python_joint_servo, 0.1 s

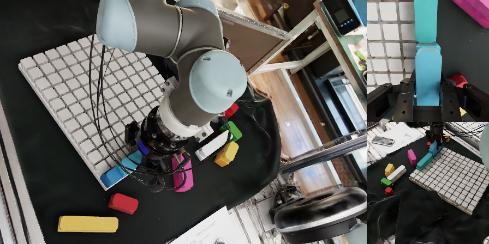R joints -19 -65 77 -101 -91 -123, 656 -123 90, 1 -2 -100, 97 26 0, 32. Camera 775 -386 768, -21 52 -83, 40 82 41
arm.servo_j([-0.332, -1.138, 1.344, -1.769, -1.593, -2.148])
arm.gripper.move(0.032)

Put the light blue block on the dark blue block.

arm.servo_j([-0.332, -1.138, 1.346, -1.772, -1.593, -2.148])
arm.gripper.move(0.050)
